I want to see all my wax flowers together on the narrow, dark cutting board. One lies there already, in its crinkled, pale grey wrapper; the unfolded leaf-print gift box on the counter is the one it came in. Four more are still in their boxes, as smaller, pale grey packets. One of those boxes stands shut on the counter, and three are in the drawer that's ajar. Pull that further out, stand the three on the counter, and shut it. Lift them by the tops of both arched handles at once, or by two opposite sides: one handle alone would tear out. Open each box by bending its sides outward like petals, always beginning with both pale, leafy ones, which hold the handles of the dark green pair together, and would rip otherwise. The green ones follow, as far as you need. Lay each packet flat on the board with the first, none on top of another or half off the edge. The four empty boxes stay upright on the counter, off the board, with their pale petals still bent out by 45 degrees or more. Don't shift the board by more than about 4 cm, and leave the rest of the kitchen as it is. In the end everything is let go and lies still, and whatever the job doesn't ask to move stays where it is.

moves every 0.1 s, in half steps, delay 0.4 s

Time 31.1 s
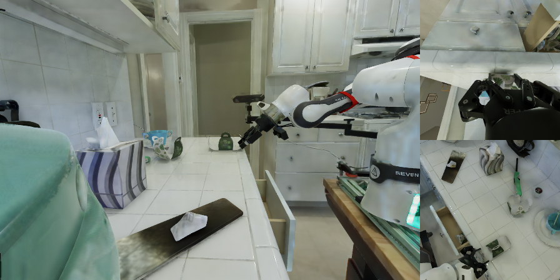C512 R532556472427568503495499400065e681484431

hold
hold
hold
R501502499500500500514
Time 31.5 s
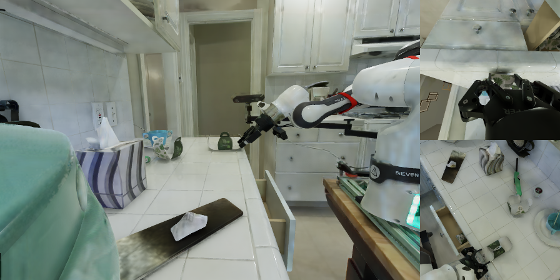C512 R531555473426567503495500400065e681485431

R501502499500500500513
R509466498499500484513
R517426498498500469505
R524396497498500453500
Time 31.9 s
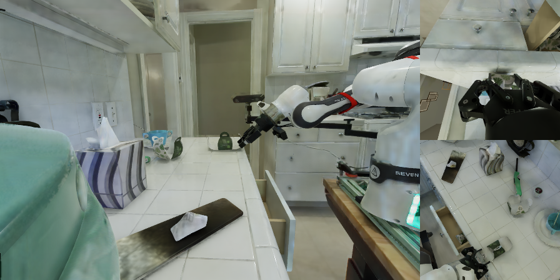C512 R531555473426567503495500400069e681485431

R529384493499500441500
R523422490492514445500
R514460492486530453500
R504494502482542460500
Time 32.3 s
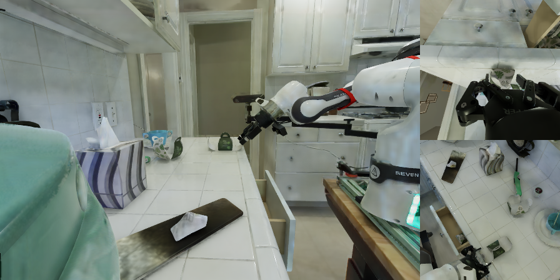C512 R531547475431572502495499400078e681480430

R495506507479548465500
R487504512479550468500
R481500515478550471500
R477496516480552469500
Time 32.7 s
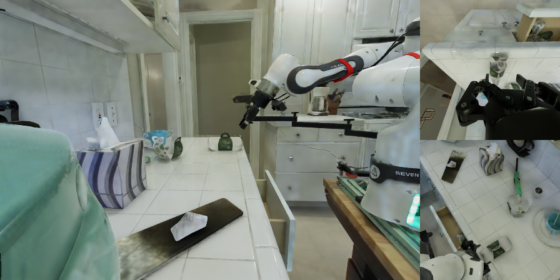C512 R533537473449586503484494402078e675464429

R477496516480552469500
R477494516480554469500
R478494518481554471500
R480496516481554471500
